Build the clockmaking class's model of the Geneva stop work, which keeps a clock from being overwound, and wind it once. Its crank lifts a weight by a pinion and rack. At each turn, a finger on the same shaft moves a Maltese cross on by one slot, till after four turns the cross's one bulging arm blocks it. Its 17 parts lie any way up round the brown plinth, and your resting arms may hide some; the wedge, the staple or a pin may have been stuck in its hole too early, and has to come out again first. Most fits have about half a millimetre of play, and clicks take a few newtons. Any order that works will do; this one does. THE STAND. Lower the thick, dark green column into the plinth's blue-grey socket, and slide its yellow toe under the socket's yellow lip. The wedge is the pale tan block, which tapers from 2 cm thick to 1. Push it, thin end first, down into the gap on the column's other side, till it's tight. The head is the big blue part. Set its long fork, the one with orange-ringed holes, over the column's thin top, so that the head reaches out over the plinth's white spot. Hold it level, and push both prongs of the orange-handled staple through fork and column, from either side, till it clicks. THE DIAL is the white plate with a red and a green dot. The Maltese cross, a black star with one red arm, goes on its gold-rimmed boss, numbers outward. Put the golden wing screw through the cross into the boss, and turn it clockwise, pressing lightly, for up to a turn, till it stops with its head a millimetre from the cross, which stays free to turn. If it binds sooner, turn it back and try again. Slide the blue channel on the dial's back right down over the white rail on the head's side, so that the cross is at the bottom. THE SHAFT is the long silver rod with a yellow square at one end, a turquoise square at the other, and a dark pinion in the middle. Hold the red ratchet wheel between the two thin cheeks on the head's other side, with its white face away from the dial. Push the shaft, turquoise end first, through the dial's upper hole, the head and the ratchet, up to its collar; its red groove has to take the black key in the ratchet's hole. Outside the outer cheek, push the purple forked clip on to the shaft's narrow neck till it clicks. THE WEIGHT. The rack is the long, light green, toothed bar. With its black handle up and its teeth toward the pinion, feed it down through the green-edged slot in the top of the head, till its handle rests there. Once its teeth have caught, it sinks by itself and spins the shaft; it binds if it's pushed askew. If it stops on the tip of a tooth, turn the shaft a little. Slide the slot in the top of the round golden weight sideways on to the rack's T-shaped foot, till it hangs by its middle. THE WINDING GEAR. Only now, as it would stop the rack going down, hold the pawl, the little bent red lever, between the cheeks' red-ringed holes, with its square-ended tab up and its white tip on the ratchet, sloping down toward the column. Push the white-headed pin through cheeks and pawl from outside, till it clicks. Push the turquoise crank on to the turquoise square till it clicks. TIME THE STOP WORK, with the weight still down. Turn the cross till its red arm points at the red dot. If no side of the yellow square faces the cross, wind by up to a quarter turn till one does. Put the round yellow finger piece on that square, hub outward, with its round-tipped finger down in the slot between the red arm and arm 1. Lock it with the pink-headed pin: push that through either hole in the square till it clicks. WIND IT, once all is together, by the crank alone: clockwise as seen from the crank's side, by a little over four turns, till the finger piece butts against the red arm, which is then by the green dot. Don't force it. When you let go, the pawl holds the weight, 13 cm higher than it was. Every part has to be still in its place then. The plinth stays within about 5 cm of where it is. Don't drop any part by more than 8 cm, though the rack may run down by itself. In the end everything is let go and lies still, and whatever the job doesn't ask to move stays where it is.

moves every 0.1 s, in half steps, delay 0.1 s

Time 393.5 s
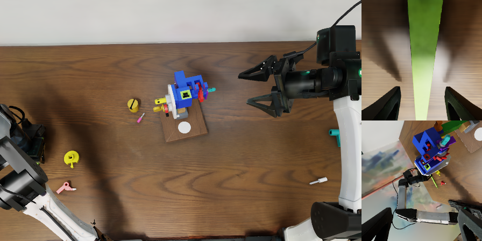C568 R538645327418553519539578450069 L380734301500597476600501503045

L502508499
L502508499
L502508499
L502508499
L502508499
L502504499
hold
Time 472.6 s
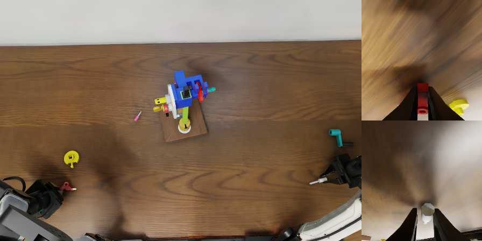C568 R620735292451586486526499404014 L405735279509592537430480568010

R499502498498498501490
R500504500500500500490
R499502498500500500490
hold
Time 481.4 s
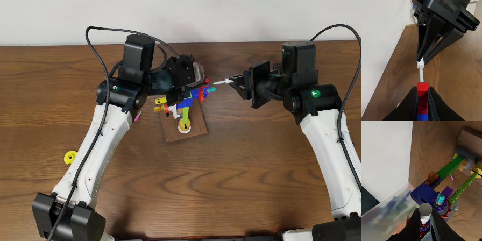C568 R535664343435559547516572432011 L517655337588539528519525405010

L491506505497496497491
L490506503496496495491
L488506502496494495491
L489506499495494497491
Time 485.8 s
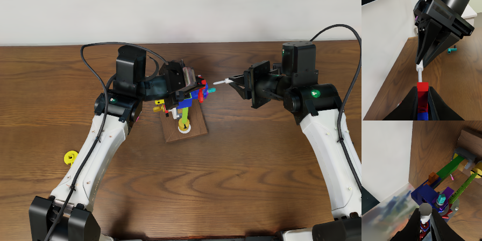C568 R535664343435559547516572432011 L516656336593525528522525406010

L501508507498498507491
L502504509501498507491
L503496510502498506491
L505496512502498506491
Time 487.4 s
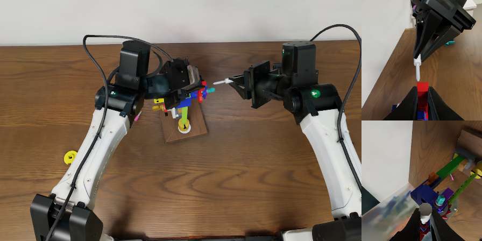C568 R535664343435559547516572432011 L516657336590534527520522404010

L504480505504498505491
L504480505505498503491
L505478503505500503491
L505478503507500505491
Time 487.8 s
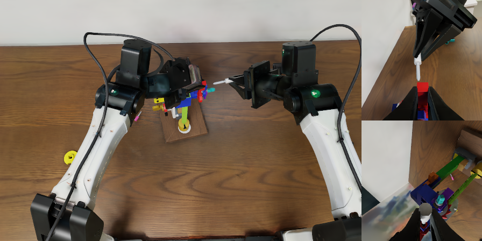C568 R535664343435559547516572432011 L516657336589536527520522404010

L505476503507500505491
L505476503507500505491
L505474503508500504491
L507474502508500504491
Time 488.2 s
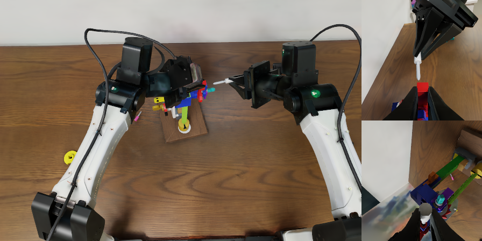C568 R535664343435559547516572432011 L516657336588539526520521404010

L506472501508500504491
L504476502508500504491
L504478502508500501491
L505480503508500501491
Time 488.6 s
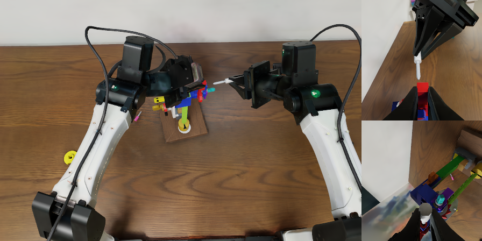C568 R535664343435559547516572432011 L516657336588540526520520404010

L506484501508500501491
L507486502508500501491
L507488502508500501491
L510488502508500501491
L511490504507500502491
L512490505507500499491
L512490505507500499491
L509492505509500498491
L505492506507498496491
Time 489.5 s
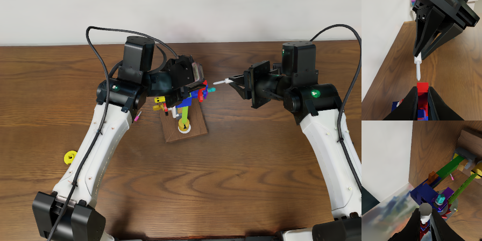C568 R535664343435559547516572432011 L516657337588540527520521404010

L501492504507498496491
L501492502507500496491
L498492501506498498491
L497490500505498496491
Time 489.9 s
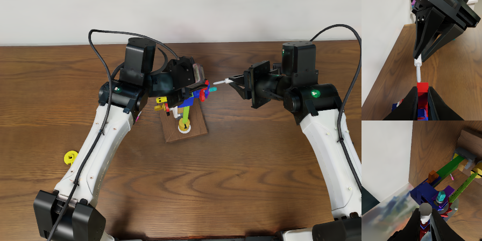C568 R535664343435559547516572432011 L517658337589538527519522404010

L496490498506498495491
L494490499506498495491
L494492499503500495491
L494492499503500495491
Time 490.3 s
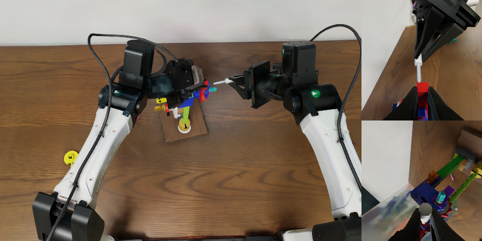C568 R535664343435559547516572432011 L517658337589536528520523405010

L496494501503500495491
L496494501503498495491
L496496501502498493491
L496498501
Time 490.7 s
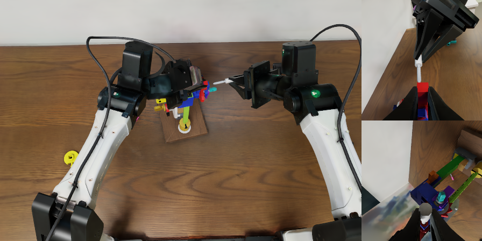C568 R535664343435559548516572432011 L517657337590533528520524405010

L496500501
L496500501501500494491
L496500501
L496502501
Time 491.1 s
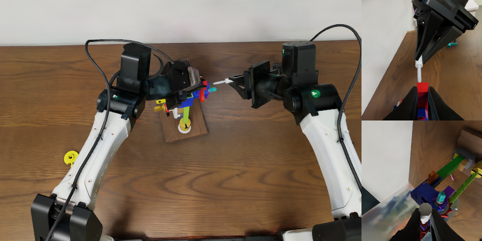C568 R535664343435559548516572432011 L516657337591531528521524405010

L496502501502500496490
L496504501
L497504503
L497504503
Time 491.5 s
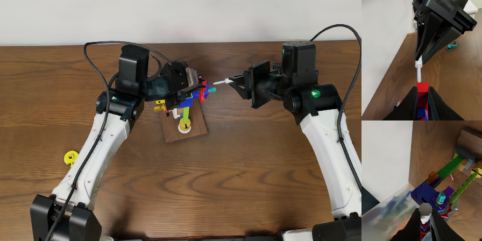C568 R535664343435559548516572432011 L516657336592529528521524405010

L498504504
L498504504
L498504504
L498504504
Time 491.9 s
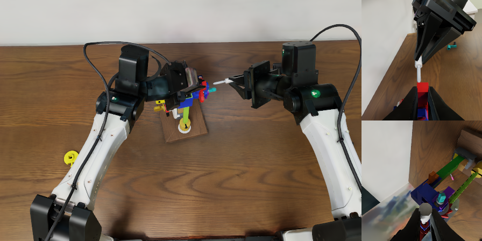C568 R535664343435559548516572432011 L516657336592529528521524405010

L498504504
L498504504
L498504504
L498504504
L498504504
L498504504
L498504504
L497504503500498497490
L497506503
L497506503
L500506503
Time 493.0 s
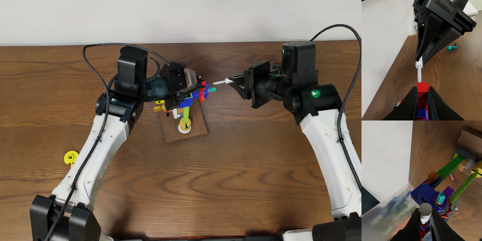C568 R535664343435559548516572432011 L516657336592527528522525406010

L500506503
L500506503
L500506503
L500506503
L500506503
L500506503
L500506503
L498506504
L500506503
L500506503
L500506503
L499508506
L499508506
L502508506498496501491
L505510506
L505510506
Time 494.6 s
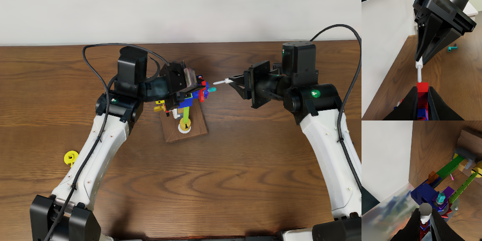C568 R535664343435559548516572432011 L516657336592526528522524406010

L505512506495496504491
L505512506495496504491
L504510507498496504491
L504510507498496504491
L505512506498496504491
L505510506498496504491
L505512506498496504491
L505510506498496504491
L505512506498496504491
L502510509498496504490
L502510509498494504491
L502510509498494504491
L502510509498494504491
L500510510498494504491
L500512510498496504491
L500514513497496503491
L500514513497496503490
L500516516497496503491
L500516516
L500516516
L500516516
L500516516
L501516514
L500516516
L500516516
L500516516
L500516516
L500516516
L500516516
L501516514
L500516516
L500516516
L500516516498496501491
L500516516
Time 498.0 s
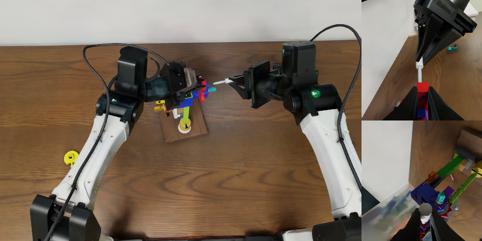C568 R535664343435559548516572432011 L516657337592526529522524406010

L499516514
L499516514
L499516514
L499516511
L497516513
L497516513
L497516513
L499516514
L499516511
L499516511
L497516513
L497516513
L502512509
L505508506
L505504503
L507500502498496504491
L506496501498496504491
L506490501498494504491
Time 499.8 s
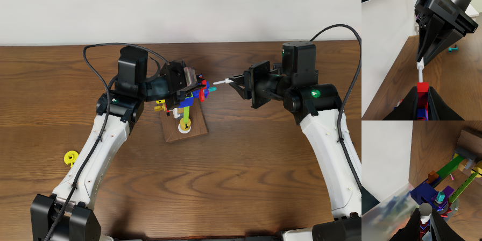C568 R535664343435559548516572432011 L516657337592526529523524406010

L501490504494494502490
L499488508488494502490
L499488508484496500491
L503486510485498497491
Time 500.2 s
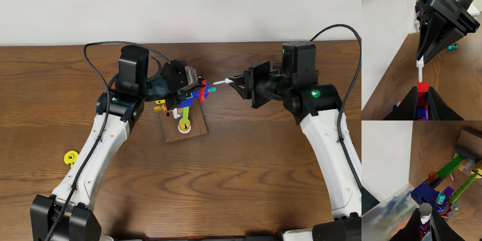C568 R535664343435559548516572432011 L516657337591529529524520405010

L505484509483498495490
L504484507482500494490
L502484509482500494490
L502482509482500494490
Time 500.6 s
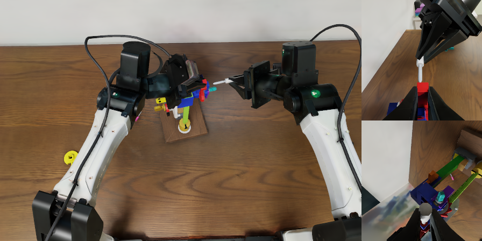C568 R535664343435559548516572432011 L516659337591532526525507404010

L499476508486500493491
L498462510491500492491
L498462510490500490491
L498462510490500490491
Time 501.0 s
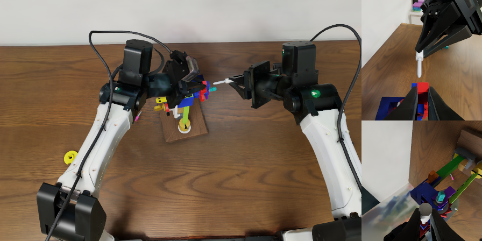C568 R535664343435559548516572432011 L517661338591534523526496403010

L496462508490500490491
L496462508488500489490
L495464509486498489491
L495466509481498490490
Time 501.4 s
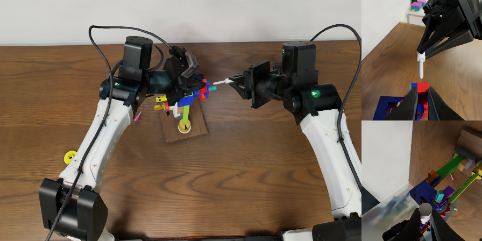C568 R535664343435559548516572432011 L516661339592534521526490404010

L496468508480498491491
L496470508478498489490
L496474508478498489490
L496474508474498487490
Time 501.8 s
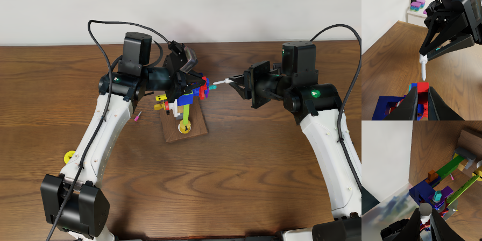C568 R535664343435559548516572432011 L516660340592534519525484405010

L496476508471496487491
L497478505469496487491
L497482505464496488491
L498484504460496486491
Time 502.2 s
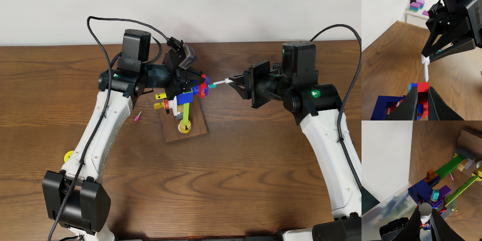C568 R535664343435559548516572432011 L516659341593533518525480405010

L497488503457496486490
L498494501453496484490
L499494498457496486490
L500496497460496489490
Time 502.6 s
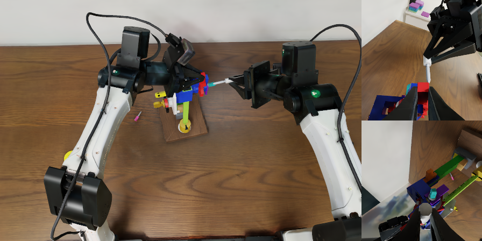C568 R535664343435559548516572432011 L516659342593532516525474407011

L499496498463496489490
L500496497463496489490
L499496496464496491490
L499496496464496491490
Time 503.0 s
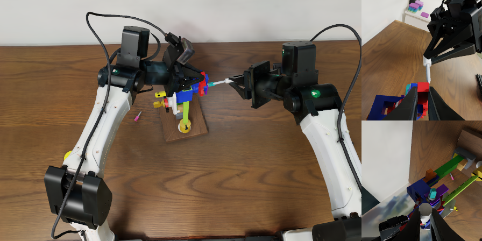C568 R534664343435559548516572432011 L516659343593532516525473407011

L501496494466496489490
L501496494470496491490
L501498494471496493490
L501498494475496495490
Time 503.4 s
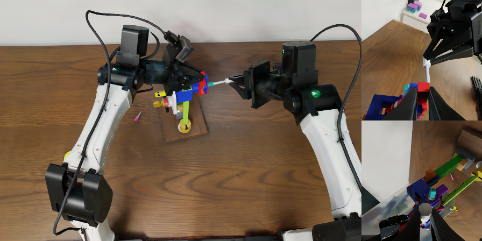C568 R534664343435559548516572432011 L515659343594531514524468408011

L501498494479496496490
L499498496483496498490
L500498497486496499490
L499498498489496499490
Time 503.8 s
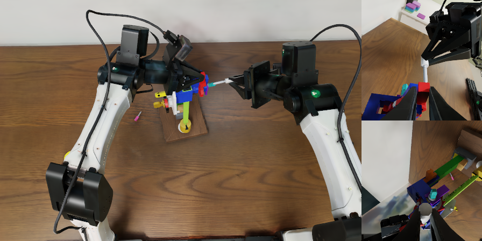C568 R534664343435559548516572432011 L516659342595530512523462411013

L500498500493496501490
L500498500496496501490
hold
hold
